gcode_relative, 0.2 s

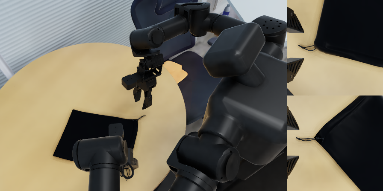R 356 10 105, 2 20 -98, 95 -30 -4, 49. L 241 291 103, 6 -10 -99, -78 -62 1, 48. Camera 23 483 1008, 32 -47 -82, -83 -56 0

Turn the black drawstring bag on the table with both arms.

T1 G91 G1 X-2.7 Y6.7 Z-1.8 A-0.7 B-0.5 C0.7 S47.8
T2 G91 G1 X-2.0 Y-0.1 Z-1.7 A1.6 B1.1 C-0.5 S47.5
